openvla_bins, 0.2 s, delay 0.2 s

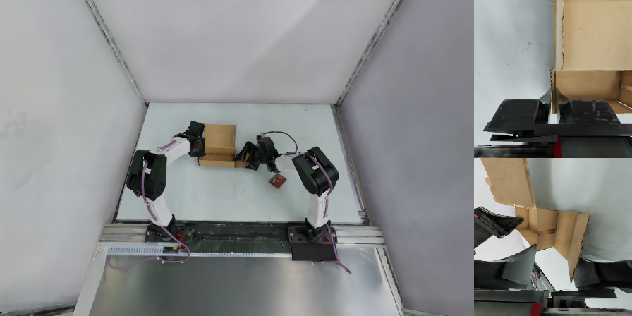R 15 19 1079, -70 -8 71, 62 42 66, 71. L -187 -19 1090, 2 2 100, 100 4 -2, 8. Camera 985, -1 -50 -87

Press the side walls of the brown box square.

126 121 124 127 130 128 205 128 133 129 146 130 127 2
